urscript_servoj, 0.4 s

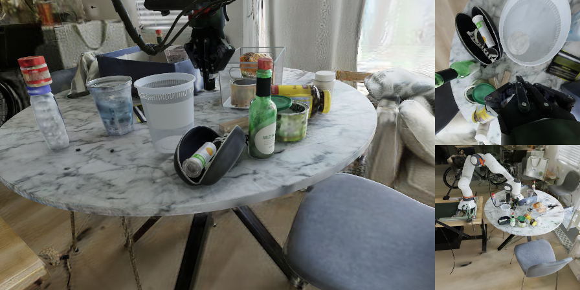R joints -5 27 -24 -110 14 133 -29, 547 -278 108, -4 1 -100, 13 99 0, 0. Camera 98 -650 262, 69 56 -46, 60 -80 -6
servoj([-0.0837, 0.4684, -0.4103, -1.9257, 0.2464, 2.3181, -0.5060])
rq_move(255)

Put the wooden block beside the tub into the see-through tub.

servoj([-0.1476, 0.7444, -0.4085, -1.6753, 0.3604, 2.2668, -0.2653])
rq_move(254)
